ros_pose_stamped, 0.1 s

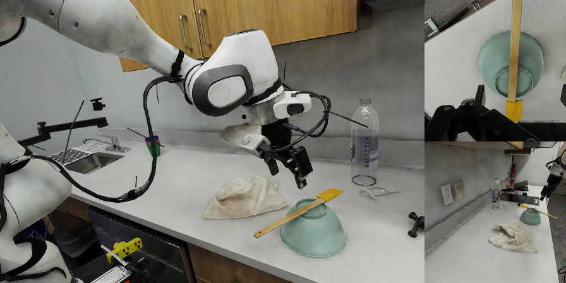R 528 -182 196, 20 -4 -98, 15 99 -1, 88. Camera 112 -544 506, 51 80 -32, 80 -57 -17
pose: {position: {x: 0.5281, y: -0.1824, z: 0.1962}, orientation: {x: 0.076, y: 0.992, z: -0.013, w: 0.104}}
gripper: {position: 0.0878}

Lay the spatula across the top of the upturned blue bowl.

pose: {position: {x: 0.5325, y: -0.1816, z: 0.1970}, orientation: {x: 0.072, y: 0.992, z: -0.009, w: 0.104}}
gripper: {position: 0.0879}
